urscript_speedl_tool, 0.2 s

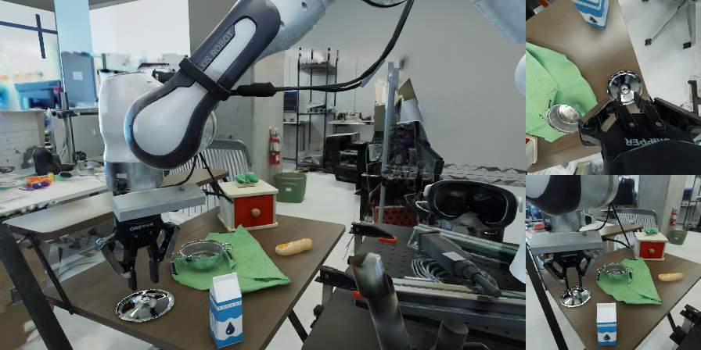R -209 305 549, 1 100 0, -76 1 -65, 35. Camera 356, 0 21 98, 100 0 0

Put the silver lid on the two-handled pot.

speedl(in_tool([-0.005, -0.001, 0.036, 0.00, 0.00, 0.00]), a=5)
rq_move(151)
